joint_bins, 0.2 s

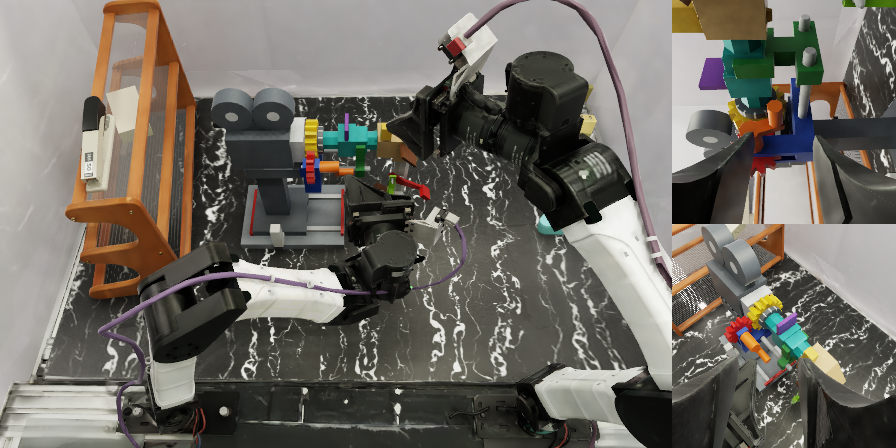R joints 29 73 91 -28 -19 -3, 308 -72 418, 65 74 -17, 75 -66 0, 46. L joints -66 107 63 43 -73 88, 318 0 225, 99 11 -2, -2 0 -100, 43. Camera -172 -4 921, 52 4 -85, 2 -100 -4

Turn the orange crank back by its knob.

128 128 128 128 128 128 135 128 131 130 131 127 133 127
